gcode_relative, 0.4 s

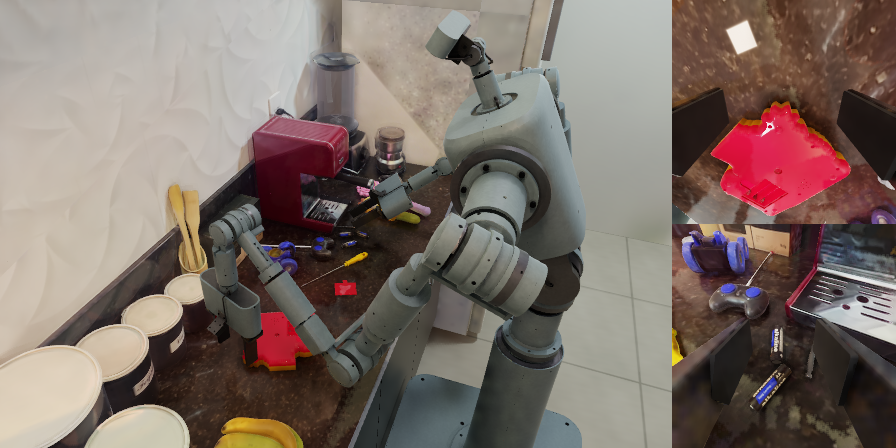R 411 -261 62, 75 40 -53, 47 -88 0, 51. L 473 333 72, 1 1 -100, 94 -35 0, 88. Camera -27 995 948, 31 -77 -56, -93 -37 0

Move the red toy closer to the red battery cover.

T1 G91 G1 X0.0 Y0.0 Z0.0 A0.0 B0.0 C0.0 S49.0
T2 G91 G1 X-0.9 Y-0.7 Z-4.7 A0.0 B-0.1 C0.4 S69.8
